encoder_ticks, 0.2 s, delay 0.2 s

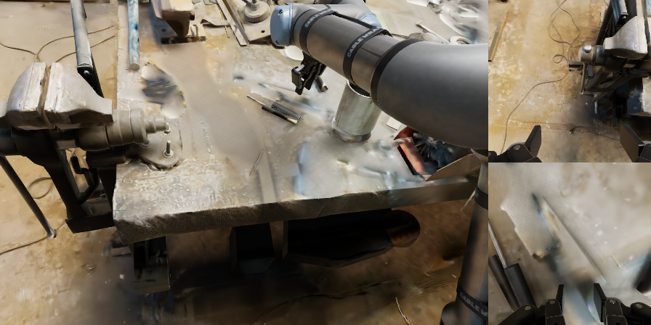R joints -92 -127 -75 -68 90 -26, 713 -473 50, -1 0 -100, 40 -92 0, 37. L joints -45 -53 -111 -86 70 41, 375 366 369, 46 -3 -89, 1 -100 3, 87. Camera 76 0 699, 52 -28 -81, -29 -95 14
996,599,1193,1275,3072,1749,37,1540,1439,780,1068,2841,2510,87

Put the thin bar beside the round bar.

1058,673,1049,1349,3072,1596,37,1540,1439,780,1068,2841,2510,87
